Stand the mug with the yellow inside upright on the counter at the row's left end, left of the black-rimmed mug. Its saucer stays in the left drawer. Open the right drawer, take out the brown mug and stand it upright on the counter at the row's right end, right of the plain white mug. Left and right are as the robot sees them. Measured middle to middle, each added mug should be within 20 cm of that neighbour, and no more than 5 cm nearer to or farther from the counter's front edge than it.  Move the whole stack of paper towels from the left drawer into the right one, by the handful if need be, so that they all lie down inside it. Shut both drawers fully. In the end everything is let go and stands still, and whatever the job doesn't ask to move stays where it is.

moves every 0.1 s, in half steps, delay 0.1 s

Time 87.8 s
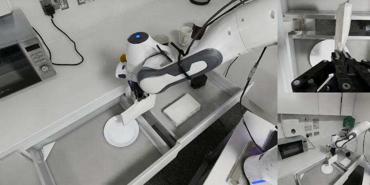C553 R507675378500600500562500422009e601556328

R634480627498502500492
R630480626
R627486622498500502492
R623490617
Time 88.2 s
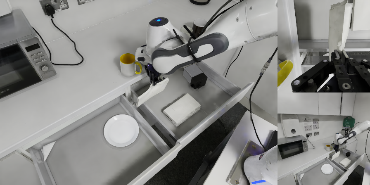C553 R529675405502600501560500420009e607556333

R613510594
R604532570
R584550523
R573558486
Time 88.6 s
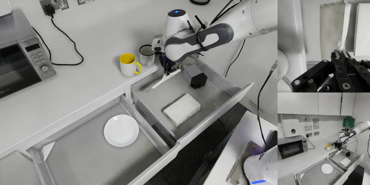C553 R543680418501600501560500420009e610557337

R559548449
R554532429
R553512420
R556496417
